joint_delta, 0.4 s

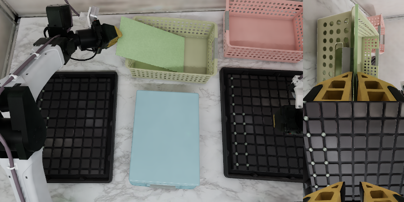R joints -3 79 63 -64 0 -1, 263 -322 130, 16 -1 -99, -6 -100 0, 18. L joints -2 139 106 -9 57 -41, 575 135 105, 36 -86 -36, -5 -40 91, 3. Camera 145 32 694, 32 0 -95, -3 -100 -1

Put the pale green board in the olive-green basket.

R500500500500500500501 L498500500491504500497
